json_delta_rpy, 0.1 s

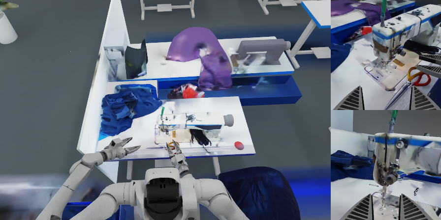R 403 -53 109, 93 33 -14, 34 -93 10, 41. L 367 184 226, 54 -62 -57, -73 -68 4, 75. Camera -149 -23 1415, 54 0 -84, -4 -100 -2

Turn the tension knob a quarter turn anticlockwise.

{"right": {"position": {"x": 3.0, "y": 2.4, "z": 0.6}, "rotation": {"roll": 1.1, "pitch": -0.7, "yaw": -3.0}, "grip": 0.36}, "left": {"grip": 0.63}}
